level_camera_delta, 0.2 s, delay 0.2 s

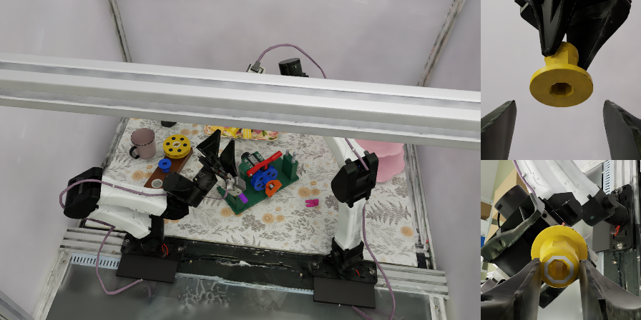R -5 854 810, -97 17 -19, 1 75 66, 27. L -43 884 771, 62 -52 59, 56 82 13, 62. Camera 1262, 0 78 62, 100 0 0

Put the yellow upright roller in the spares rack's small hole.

R500500500500500500473 L514489513500502500501
